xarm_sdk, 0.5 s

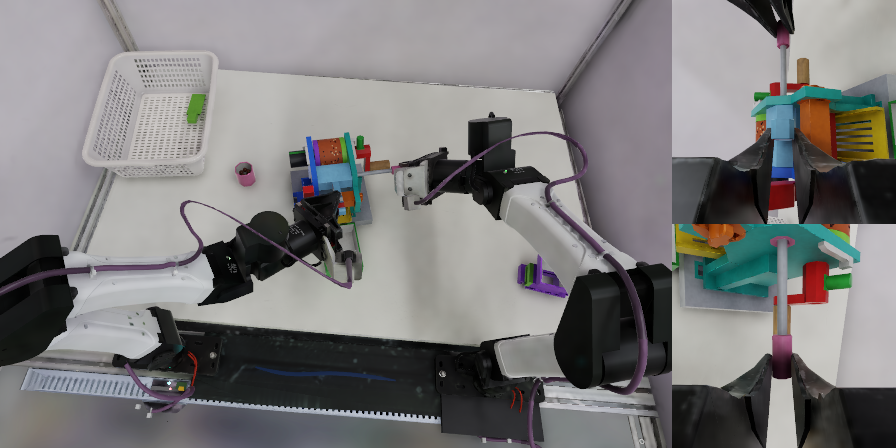R 351 -121 169, 32 81 -49, 69 16 71, 16. L 256 3 188, 65 -74 -18, -34 -7 -94, 14. Camera -122 -14 829, 46 2 -89, 7 -100 1
right.set_servo_cartesian([350.8, -121.2, 168.6, 124.8, -30.3, 139.1])
right.set_gripper_position(155)
left.set_servo_cartesian([255.7, 3.4, 188.5, -100.8, -17.2, -135.3])
left.set_gripper_position(139)

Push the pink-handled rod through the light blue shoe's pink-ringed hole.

right.set_servo_cartesian([349.6, -116.3, 168.5, 124.9, -30.5, 139.0])
right.set_gripper_position(0)
left.set_servo_cartesian([253.6, 2.6, 184.7, -99.9, -15.3, -135.5])
left.set_gripper_position(0)
